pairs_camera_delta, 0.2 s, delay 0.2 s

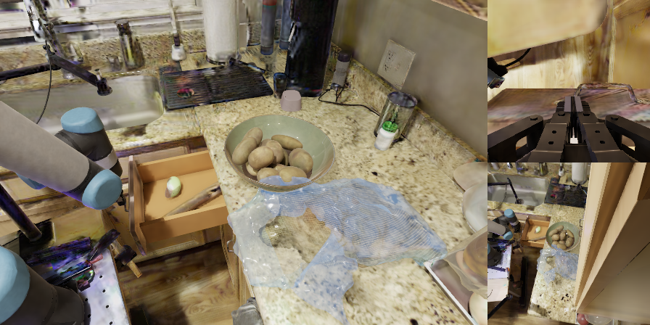R -361 109 834, 0 71 71, -29 -67 68, 1. Camera 606, 0 -71 -70

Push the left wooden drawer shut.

position x=+28 y=+0 z=+21 rotation rx=+0.1 ry=+1.3 rz=-0.9 grip=-1
